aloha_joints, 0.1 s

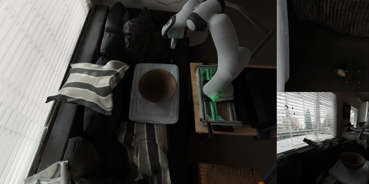R joints -39 44 -17 -119 39 154 -36, 281 -469 335, 3 6 -100, -12 -99 -6, 69. Camera 502 634 1547, 4 -45 -89, -100 -7 -1
[-0.677, 0.761, -0.304, -2.074, 0.672, 2.695, -0.627, 0.89]

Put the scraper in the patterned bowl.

[-0.782, 0.930, -0.248, -1.946, 0.718, 2.803, -0.741, 0.89]
